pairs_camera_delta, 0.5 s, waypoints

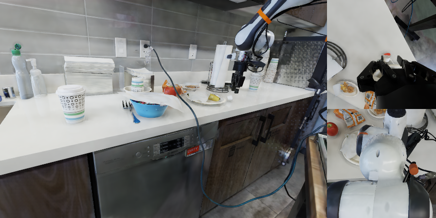R 421 -109 930, -7 93 36, -10 36 -93, 53. Camera 273, 7 -93 -36

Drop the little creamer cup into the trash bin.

position x=-15 y=+33 z=+20 rotation rx=+0.0 ry=+0.3 rz=-0.2 grip=+1
